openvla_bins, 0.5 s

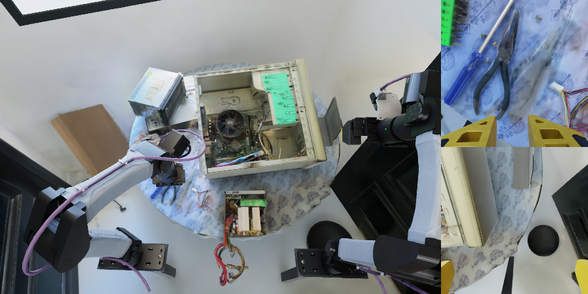R 389 -31 657, 0 7 100, 100 2 0, 93. L -160 110 829, 0 35 94, 100 -8 2, 19. Camera 861, -1 -52 -85

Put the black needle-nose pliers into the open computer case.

128 128 128 128 128 128 255 126 137 140 123 125 126 51
